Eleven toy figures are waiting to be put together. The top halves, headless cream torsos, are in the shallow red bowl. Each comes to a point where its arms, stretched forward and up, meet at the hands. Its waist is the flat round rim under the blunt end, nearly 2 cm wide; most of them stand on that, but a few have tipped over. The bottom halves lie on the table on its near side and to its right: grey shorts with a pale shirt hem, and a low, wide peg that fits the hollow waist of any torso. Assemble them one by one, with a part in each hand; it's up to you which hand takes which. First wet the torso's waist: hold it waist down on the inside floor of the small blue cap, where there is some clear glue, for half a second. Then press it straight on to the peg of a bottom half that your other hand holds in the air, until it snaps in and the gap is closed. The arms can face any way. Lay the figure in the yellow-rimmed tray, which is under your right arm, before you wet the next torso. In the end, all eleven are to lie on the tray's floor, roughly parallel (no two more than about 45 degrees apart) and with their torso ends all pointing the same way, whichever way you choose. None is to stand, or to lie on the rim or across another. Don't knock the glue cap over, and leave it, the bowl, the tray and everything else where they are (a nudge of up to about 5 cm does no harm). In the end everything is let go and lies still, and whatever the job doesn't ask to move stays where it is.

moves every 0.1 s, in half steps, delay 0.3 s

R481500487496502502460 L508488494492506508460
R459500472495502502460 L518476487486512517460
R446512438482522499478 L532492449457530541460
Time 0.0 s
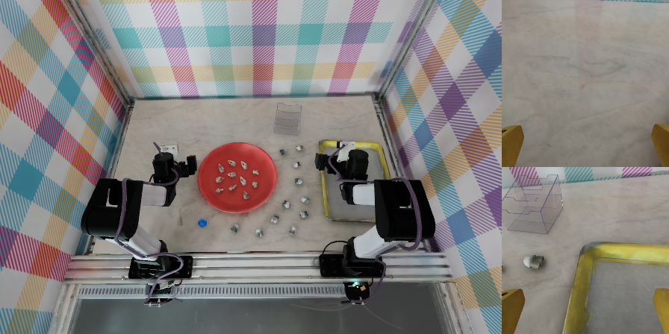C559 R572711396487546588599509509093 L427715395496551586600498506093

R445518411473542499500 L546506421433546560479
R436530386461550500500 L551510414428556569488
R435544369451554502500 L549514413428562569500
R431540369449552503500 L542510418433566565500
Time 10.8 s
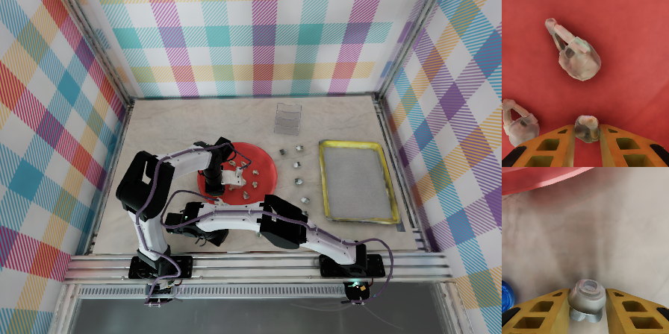C559 R469730326516597520586496450023 L465728366500600500509500400017

R489444575538400542490 L452452397496378500490
R489462575546400534490 L447478390492378501490
R492462576554406528490 L449500394493392503490
R496454576560410528490 L454510400495402504490
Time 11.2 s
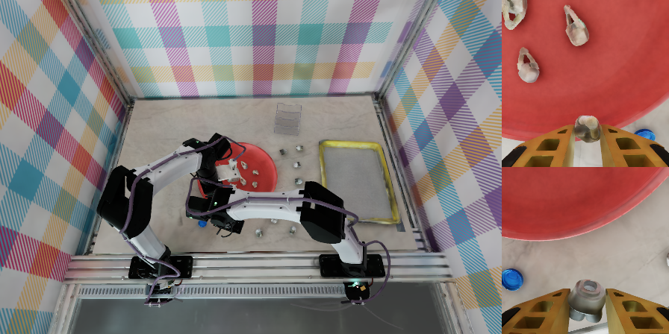C559 R480714331498597525596509473023 L463713358502600502541501409017

R495444577565414528490 L461530421499422503490
R496440576569416528490 L470544441501438502490
R494442570573418527490 L482546473504458500490
R495442563575418526490 L497542499507474497490
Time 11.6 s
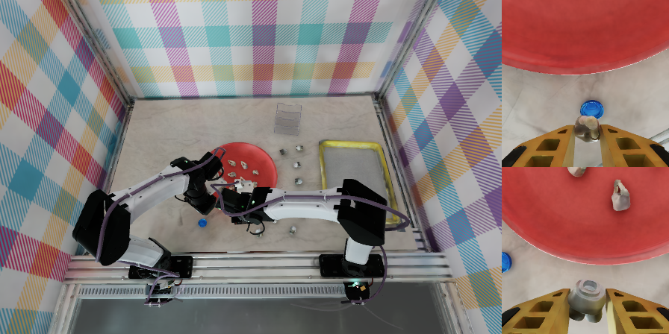C559 R489714339476591535596517521023 L456715340500600498579499439017

R499448557571424523490 L508520518512484493490
R507448556571430521490 L512508521512490493490
R511452554564442520490 L508500518509494496490
R515456553558454518490 L504500514507494497490
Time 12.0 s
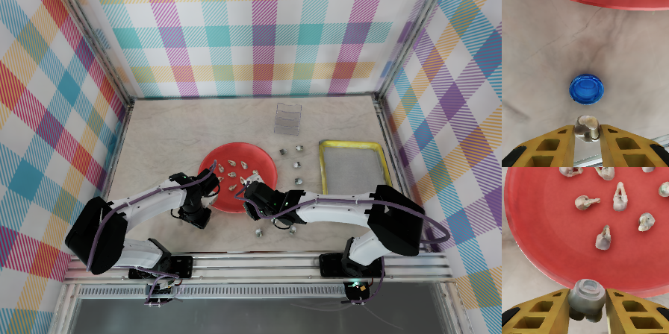C559 R497713347457579544580511559023 L451722332497600494589500455017

R505456546547466517490 L503500512505496498490
R500458539538476516490 L502500510505496498490
R484452529530484517490 L501498508505496498490
R477452523523488518490 L498498505
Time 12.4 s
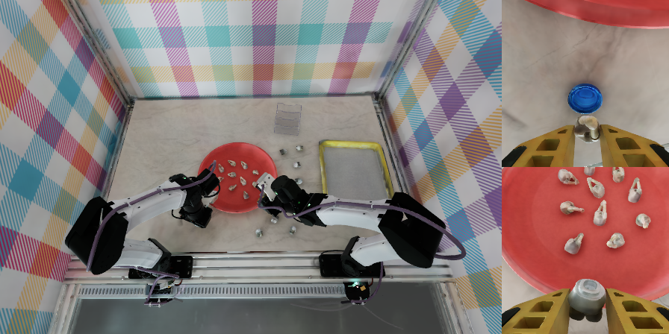C559 R507714354446569548564496577023 L452723333499600496590499457017

R473454518519492518490 L498498505
R475458518516494517490 L500496504
R477460517514496518490 L500496504
R479460516514498518490 L499496503
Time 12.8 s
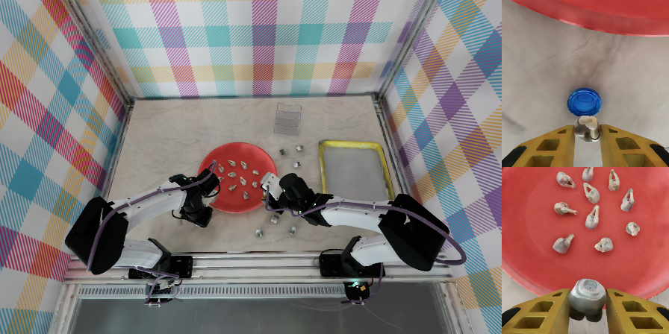C559 R509714356443566549558490581023 L453723333500600497591499458017

R480464515512498517490 L499498503
R484470514510500513490
R489478509507500510490
R492486508505500507490
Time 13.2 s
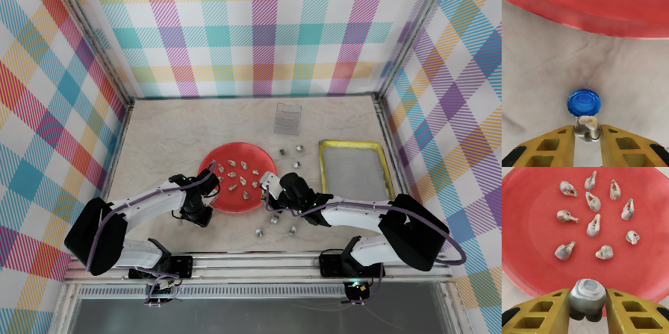C559 R507712356440563550557489581023 L453723334500600498591499458017

R497492503
hold
hold
R502504499
